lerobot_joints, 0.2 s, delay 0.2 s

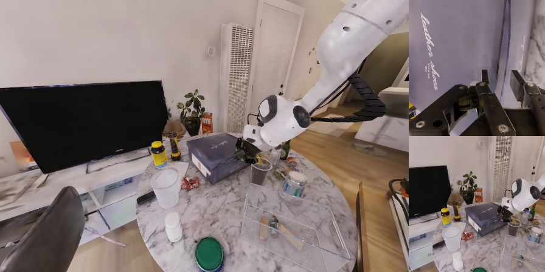R joints 10 25 -9 -121 -138 173 60, 607 39 142, 63 -11 -77, -76 15 -64, 32. Camera 331 530 527, 65 -61 -44, -69 -72 -3
{"j1.pos": 10.0, "j2.pos": 24.6, "j3.pos": -8.9, "j4.pos": -121.4, "j5.pos": -137.6, "j6.pos": 172.6, "j7.pos": 59.9, "grip.pos": 36}

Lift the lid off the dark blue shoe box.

{"j1.pos": 8.7, "j2.pos": 29.2, "j3.pos": -7.6, "j4.pos": -116.6, "j5.pos": -138.3, "j6.pos": 172.4, "j7.pos": 60.6, "grip.pos": 36}
